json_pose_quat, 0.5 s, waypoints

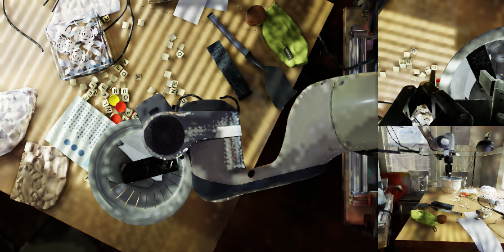R 572 72 194, -1 -1 -100, 22 98 -1, 70. Camera 533 94 1313, 0 -4 -100, -100 -1 0
{"arm": {"position": [0.572, 0.072, 0.194], "rotation": [0.004, -0.110, -0.994, 0.007], "gripper": 0.070}}

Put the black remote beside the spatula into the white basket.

{"arm": {"position": [0.509, -0.005, 0.173], "rotation": [0.001, -0.252, -0.968, 0.002]}}
